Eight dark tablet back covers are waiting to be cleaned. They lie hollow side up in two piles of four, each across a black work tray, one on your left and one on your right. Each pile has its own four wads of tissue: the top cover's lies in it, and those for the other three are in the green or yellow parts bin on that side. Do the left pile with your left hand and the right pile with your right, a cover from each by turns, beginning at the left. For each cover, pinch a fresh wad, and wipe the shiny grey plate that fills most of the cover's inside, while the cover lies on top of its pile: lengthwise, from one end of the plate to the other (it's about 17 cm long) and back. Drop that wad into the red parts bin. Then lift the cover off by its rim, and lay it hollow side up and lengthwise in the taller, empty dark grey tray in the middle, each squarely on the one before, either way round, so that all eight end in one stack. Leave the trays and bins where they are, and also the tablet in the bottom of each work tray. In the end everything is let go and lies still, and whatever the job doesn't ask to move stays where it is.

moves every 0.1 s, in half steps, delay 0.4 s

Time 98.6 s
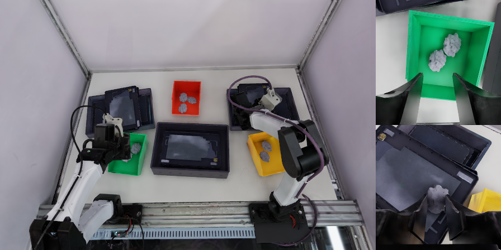C559 R578719390570549553557508418030 L429718350500580560600500500051

R507516471481498492490
R507516471481498492490
R507516471481498492490
R508516472482498494490
R507516474482498494490
R506502482482498491490
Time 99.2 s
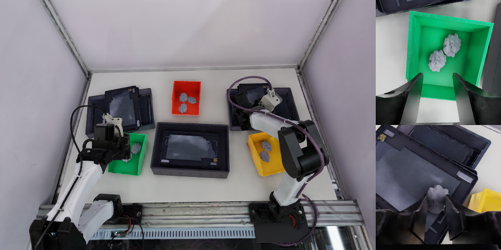C559 R578718390570548553556508418030 L429718350500580561600500500051

R505488493484498490490
R500458516486496486490
R495428541492494484490
R470408571500484487490
R450394590511474491490
R418402596510456497490
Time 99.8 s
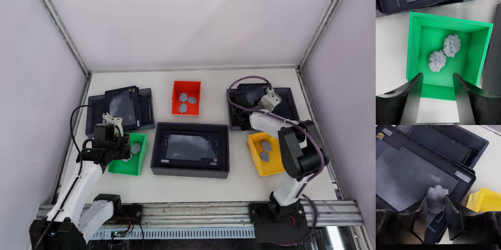C559 R579718388571550550557500418030 L429718350500579561600500500051

R393414596508440501490
R362424593504422507490
R339424591503410510490
R319418585499398511490
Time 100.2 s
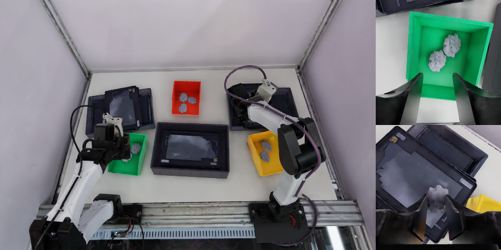C559 R574709395568548555565495424030 L429718350500580561600500500051

R305412581499390511490
R300406575497386513490
R302406568496384514490
R310408566500392513490
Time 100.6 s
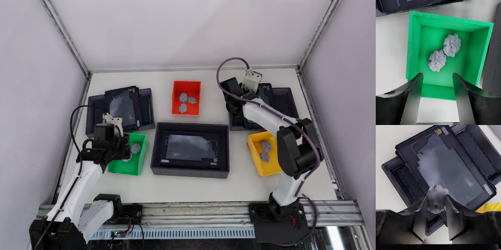C559 R556705402543556571588491454030 L429718350500580560600500500051

R319412566503398513490
R331444575509418511490
R339472584515432511490
R362518572512454508490
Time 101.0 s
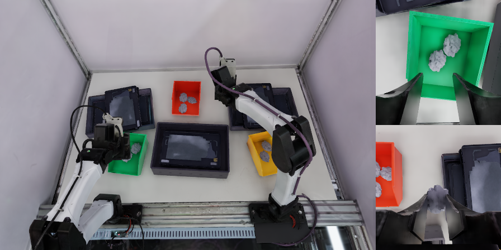C559 R530697410500564577600496504030 L429718350500580560600500500051

R381546557508466506490
R412538538509478505490
R430512532512486508490
R453468531517492512522
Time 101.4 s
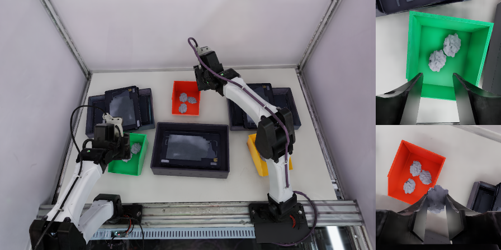C559 R506701421472567569593499538030 L429718350500580560600500500051

R464436538523494515522
R469424541526496515520
R472426539526496515500
R474432537524496514500
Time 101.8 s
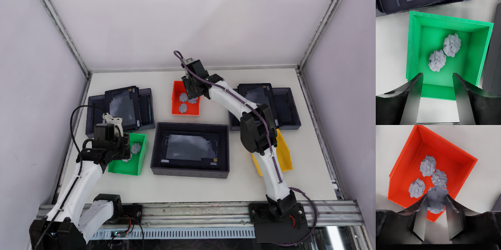C559 R500715420471573562590498544030 L429718350500580560600500500051

R474432537523496515500
R475434536523498515500
R477446532520498512500
R487470521512500508500
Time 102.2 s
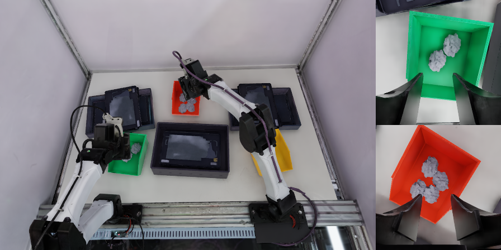C559 R499713421470571563590499544050 L429718350500580560600500500051

R493486511507500505500
R497496505
hold
R502506499
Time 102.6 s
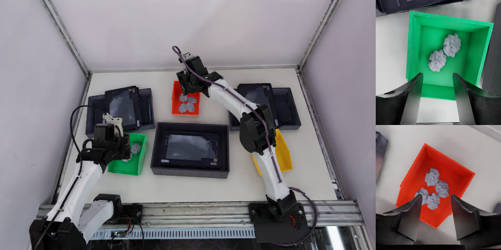C559 R496706424466565568589499545050 L429718350500580560600500500051

R505508496
R503508495
R503508495
R503508495
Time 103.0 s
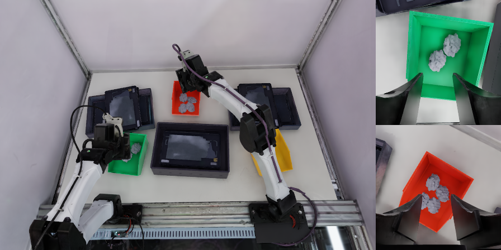C559 R496705426465562570589500545050 L429718350500580560600500500051

R503508495
R503508495
R505506496
R503502497
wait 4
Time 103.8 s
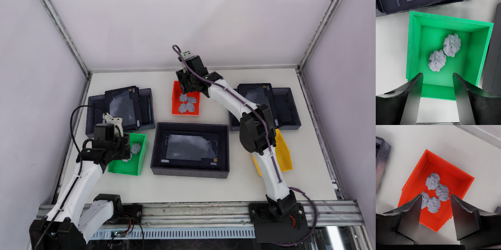C559 R496706425465563569589500545050 L429718350500580560600500500051

R512482495
R522468492
R553438485497502500500
R579406476496502498500
R622406472487512497500
R651424466479522494500
R669474457464530491500
R676528446449536485500
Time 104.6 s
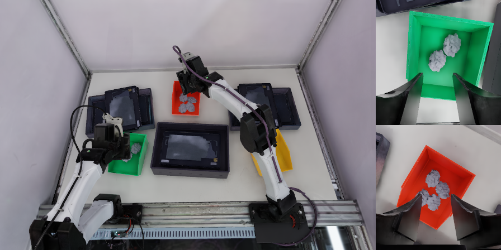C559 R499705423466566567589501545050 L429718350500580560600500500051

R675564436438540484495
R676576430433544485495
R670572430435544487495
R664568435436544488500
